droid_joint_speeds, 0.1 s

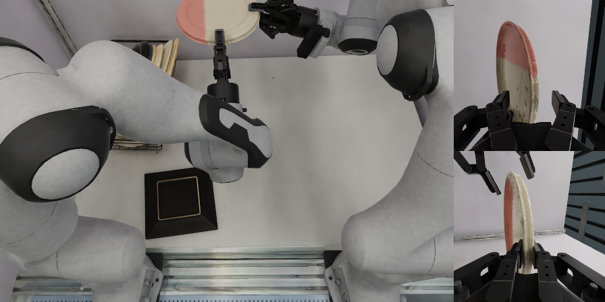R joints 0 23 0 -117 102 77 86, 569 -45 386, 1 95 31, 0 -31 95, 10. L joints -8 3 -41 -155 136 77 63, 472 40 382, 89 3 45, -45 2 89, 56. Camera -154 5 973, 48 3 -87, -1 -100 -4

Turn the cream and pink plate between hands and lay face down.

[0.00, 0.00, 0.00, 0.00, 0.00, 0.00, 0.00, 1.00, -0.04, 0.01, -0.04, -0.05, -0.07, -0.07, -0.02, 0.34]
